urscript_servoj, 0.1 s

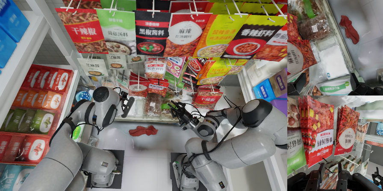R joints -63 32 30 -160 96 97 -13, 400 -168 304, 65 75 13, -75 66 -6, 31. L joints -16 -51 -4 -170 -6 136 100, 327 162 411, 27 -12 -95, -87 40 -30, 90. Camera -37 23 1277, 45 1 -89, 4 -100 1
servoj([-1.0993, 0.5533, 0.5313, -2.7971, 1.6715, 1.6897, -0.2356]) # right
rq_move(168) # right
servoj([-0.2752, -0.8958, -0.0745, -2.9712, -0.1106, 2.3798, 1.7404]) # left
rq_move(0) # left

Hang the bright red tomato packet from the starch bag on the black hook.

servoj([-1.1269, 0.4860, 0.5010, -2.8512, 1.5949, 1.6843, -0.2315]) # right
rq_move(170) # right
